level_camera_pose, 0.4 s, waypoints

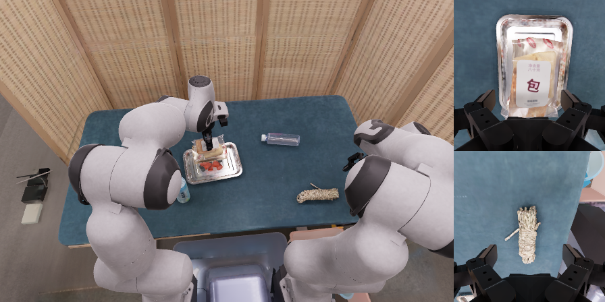R 462 979 491, -34 94 -3, 10 0 -99, 85. L -93 949 664, 0 100 0, 23 0 -97, 85. Camera 1130, -1 84 54, 100 1 0
R616745373466594497510500401085 L477737416500600500523500403085

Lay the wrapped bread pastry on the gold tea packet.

L476726414500600500523500403085
